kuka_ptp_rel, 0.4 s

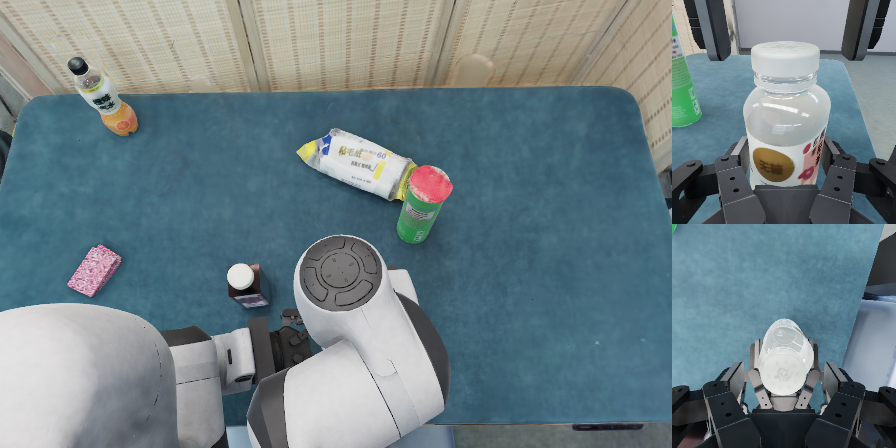R joints 14 -20 23 -156 11 138 61, 313 -24 186, 0 0 -100, -98 -21 0, 69. L joints -41 13 25 -163 -116 106 127, 313 -21 98, 20 -93 -32, -98 -21 0, 58. Camera 202 -26 875, 39 1 -92, 0 -100 -2

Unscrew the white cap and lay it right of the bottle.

R: GRIP(61.9)
L: PTP_REL {A1 0.03, A2 -0.04, A3 -0.09, A4 -0.01, A5 0.00, A6 0.18, A7 -0.01}
L: GRIP(48.7)
